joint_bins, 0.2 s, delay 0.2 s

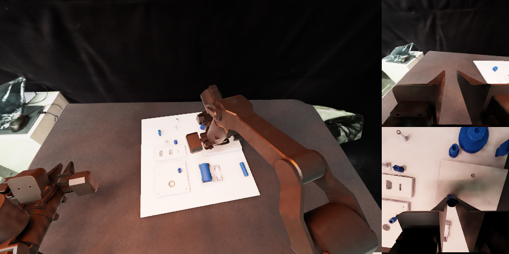R joints 17 126 105 -57 0 0, 454 -108 50, 20 6 -98, 29 -96 0, 12. L joints 10 63 19 26 -1 0, 340 313 138, 93 18 -31, 19 -98 0, 23. Camera 164 -24 556, 59 -2 -81, -2 -100 1

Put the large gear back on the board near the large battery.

128 128 129 127 128 128 88 128 128 128 128 128 128 68
